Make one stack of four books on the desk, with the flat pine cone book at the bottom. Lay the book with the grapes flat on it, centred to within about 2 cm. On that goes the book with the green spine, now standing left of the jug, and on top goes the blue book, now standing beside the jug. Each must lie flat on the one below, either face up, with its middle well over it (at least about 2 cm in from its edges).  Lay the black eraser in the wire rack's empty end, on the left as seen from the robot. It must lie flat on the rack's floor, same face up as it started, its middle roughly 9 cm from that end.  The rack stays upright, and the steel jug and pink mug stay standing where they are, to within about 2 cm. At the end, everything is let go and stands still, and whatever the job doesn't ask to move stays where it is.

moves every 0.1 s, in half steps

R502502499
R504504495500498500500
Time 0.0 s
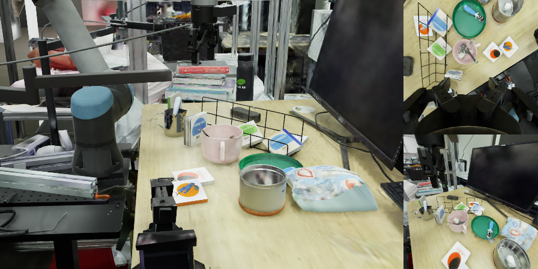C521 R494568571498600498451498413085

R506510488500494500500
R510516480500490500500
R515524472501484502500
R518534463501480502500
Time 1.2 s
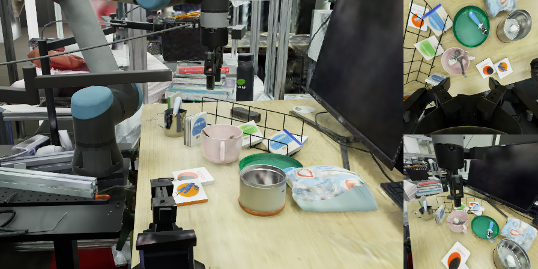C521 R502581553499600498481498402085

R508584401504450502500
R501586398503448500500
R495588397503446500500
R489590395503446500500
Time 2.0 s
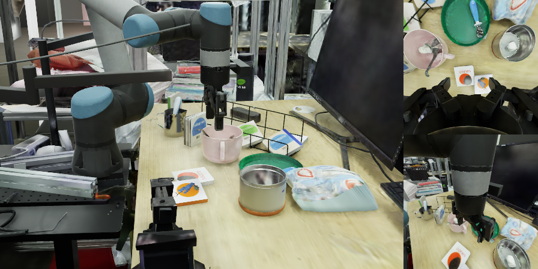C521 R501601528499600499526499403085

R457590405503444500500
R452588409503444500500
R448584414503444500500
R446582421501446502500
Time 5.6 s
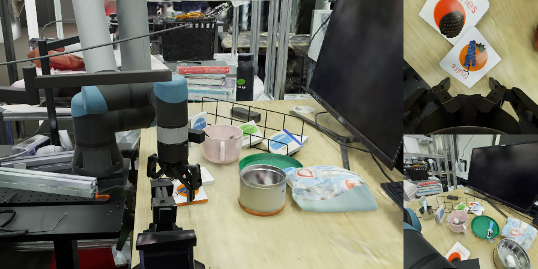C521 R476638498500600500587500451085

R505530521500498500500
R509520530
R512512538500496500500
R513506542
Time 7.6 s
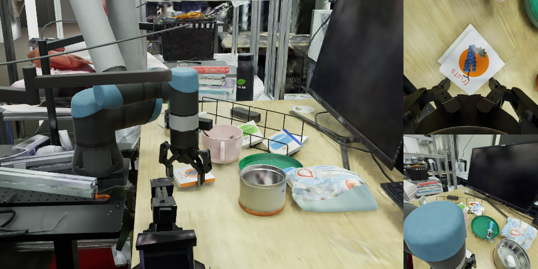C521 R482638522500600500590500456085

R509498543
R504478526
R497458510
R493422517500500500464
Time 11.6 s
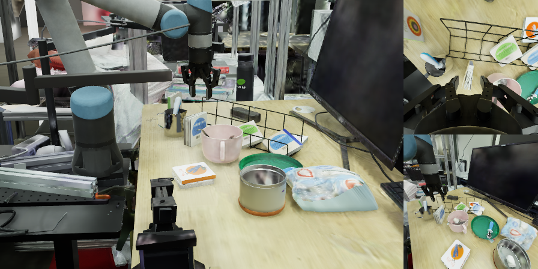C521 R492602603500600500587500450049

R454514697500506500500
R438518692500506500500
R425522684498506501500
R412526686498506501500
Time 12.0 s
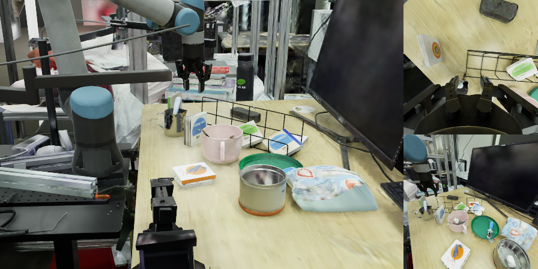C521 R485604631500600500585500448049

R402528679498506501500
R400528660
R409524631
R428520596
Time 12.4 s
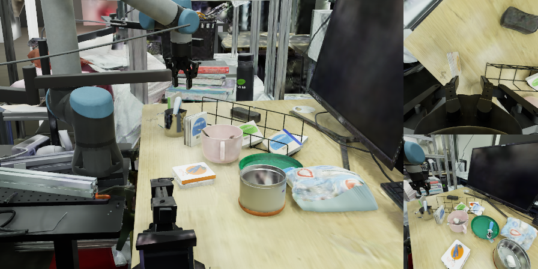C521 R474607651500600500584500446049

R453514561
R471510535
R484506519
R493504510
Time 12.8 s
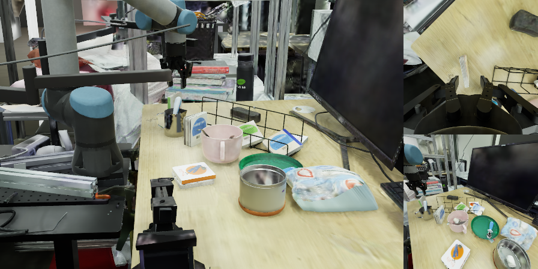C521 R470608656500600500584500446049

R496502505
R498502504
hold
hold
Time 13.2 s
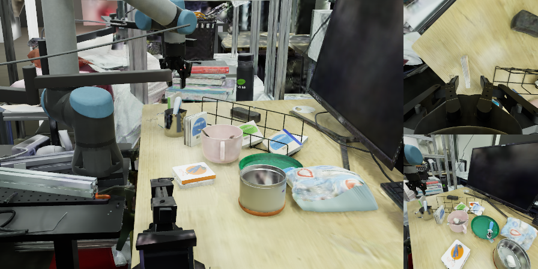C521 R469608657500600500584500446049

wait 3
R499504498500498500500
R496508498500494500500
R493512497500490500500
R490514497500488500500
R489518498500486500500
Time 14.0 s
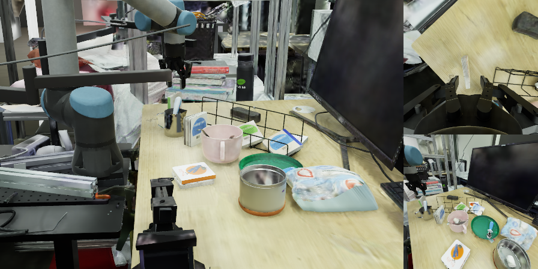C521 R469609657500600500586500448049

R486518498500484500500
R486520498500484500500
R484520499500484500500
R486522498501486502488
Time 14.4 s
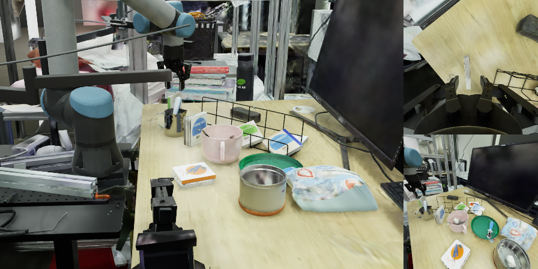C521 R468611657501600500589499454049

R489524498500490503488
R490524497500492503488
R493520497
R493520497
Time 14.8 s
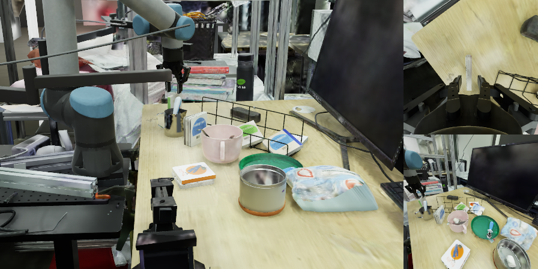C521 R467613657500600500590500457037

R493520497
R493520497
R495520496
R496518498
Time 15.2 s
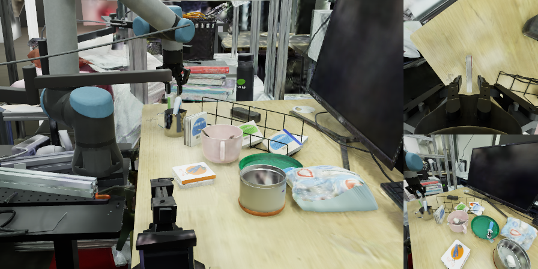C521 R467615657500600500591500458037

R496516498
R496516498
R496514498
R495514496
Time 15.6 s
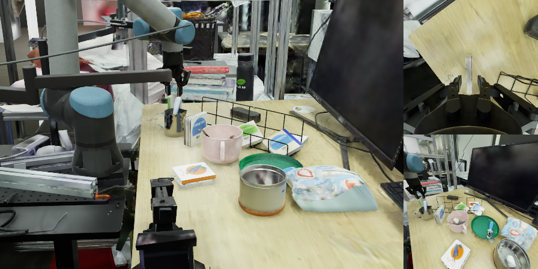C521 R467616657500600500591500458037

R495514496
R495512496
R496512498
R496512498
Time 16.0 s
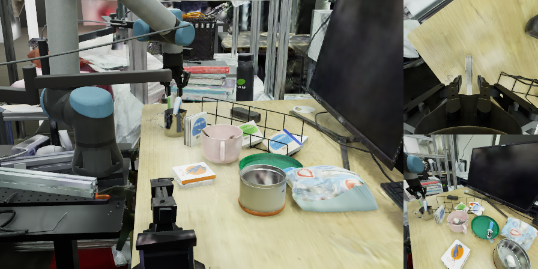C521 R467617657500600500591500458037

R496512498
R496512498
R495514496
R495514496
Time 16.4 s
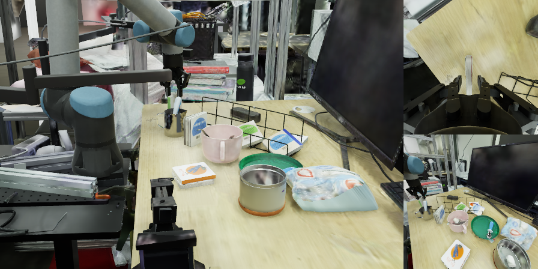C521 R467618657500600500591500458037

R495512496
R496510498500500500463
R496506498500500500463
R496504498500500500463
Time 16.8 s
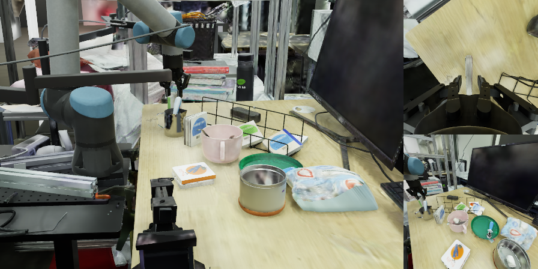C521 R467619657500600500591500458032

R496504498
R496502498498500501473
R499502498498500501487
R499502498498500501487
R498478497498500501487
R498456497
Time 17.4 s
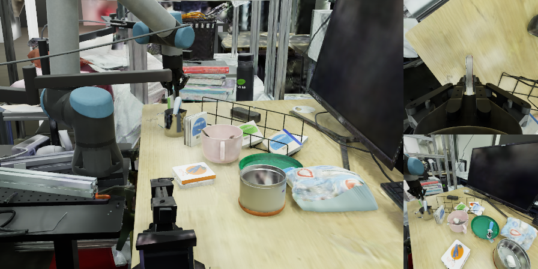C521 R466619657500600500591500458013

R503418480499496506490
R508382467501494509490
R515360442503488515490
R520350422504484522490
